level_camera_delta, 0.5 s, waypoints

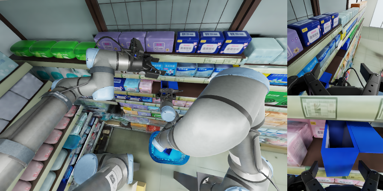R 100 700 484, 8 52 85, 100 -1 -9, 87. L 54 359 401, 89 41 22, 25 0 -97, 87. Camera 765, -8 83 55, 100 10 0

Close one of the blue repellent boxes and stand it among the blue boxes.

R501508511499498500499 L500500500500500500501
